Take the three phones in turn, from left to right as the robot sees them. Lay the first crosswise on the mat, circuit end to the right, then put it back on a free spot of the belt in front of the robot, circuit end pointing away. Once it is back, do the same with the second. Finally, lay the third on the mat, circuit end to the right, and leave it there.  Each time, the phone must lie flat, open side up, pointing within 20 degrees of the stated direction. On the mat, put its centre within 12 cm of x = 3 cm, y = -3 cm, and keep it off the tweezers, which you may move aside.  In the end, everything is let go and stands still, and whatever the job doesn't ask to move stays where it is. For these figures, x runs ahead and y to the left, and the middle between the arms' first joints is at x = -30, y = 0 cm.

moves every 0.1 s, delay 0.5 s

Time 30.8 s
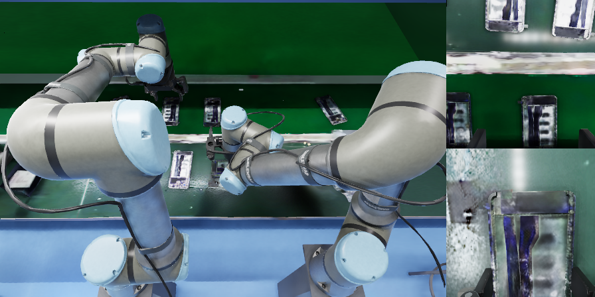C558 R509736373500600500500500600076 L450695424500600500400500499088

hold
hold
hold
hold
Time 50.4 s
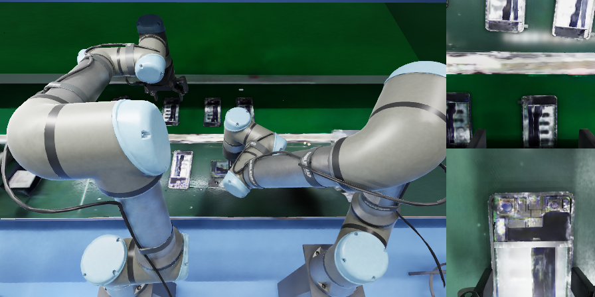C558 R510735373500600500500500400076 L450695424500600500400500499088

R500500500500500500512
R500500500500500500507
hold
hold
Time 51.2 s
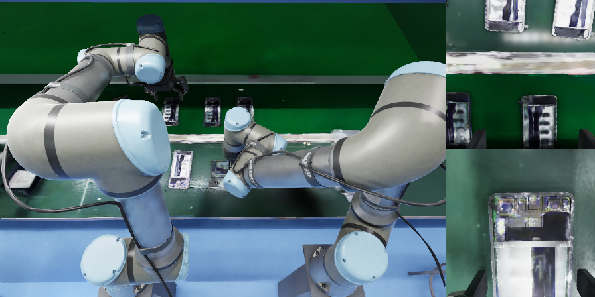C558 R510735373500600500500500400087 L450695424500600500400500499088

hold
R500485500
R500470500
R513456500
R527456500
R539455500
R539457500
R537460499
R535463500
R521477500
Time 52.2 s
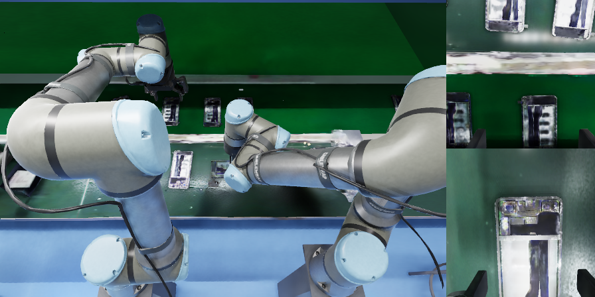C558 R512725373501600500500500400087 L450695424500600500400500499088

R509490501
hold
hold
hold
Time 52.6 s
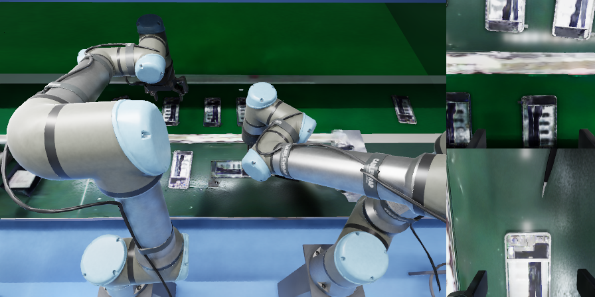C558 R526709373501600500500500400087 L450695424500600500400500499088

hold
hold
hold
hold
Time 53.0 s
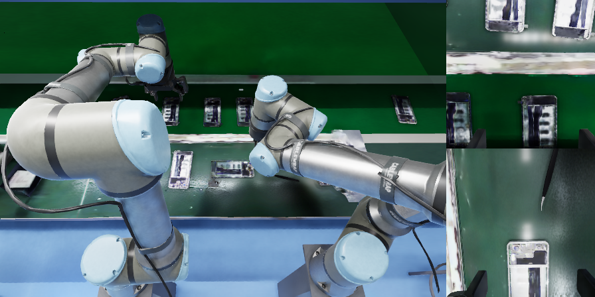C558 R530705373501600500500500400087 L450695424500600500400500499088

hold
hold
hold
hold
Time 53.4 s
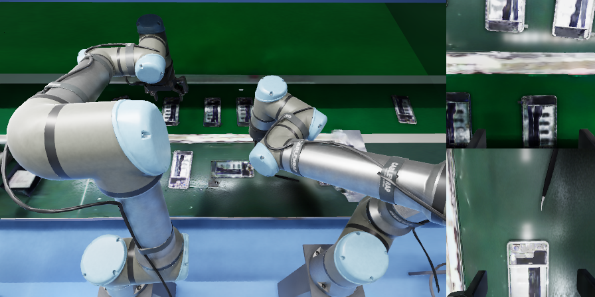C558 R530705373500600500500500400087 L450695424500600500400500499088

hold
hold
hold
hold
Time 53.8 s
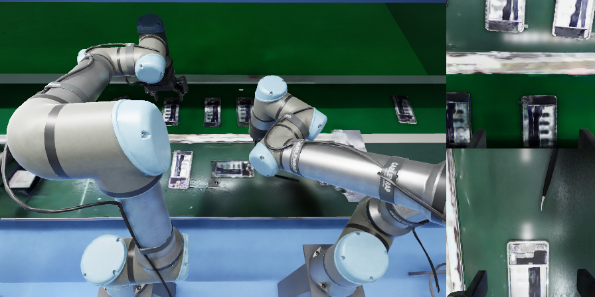C558 R530705373500600500500500400087 L450695424500600500400500499088

done
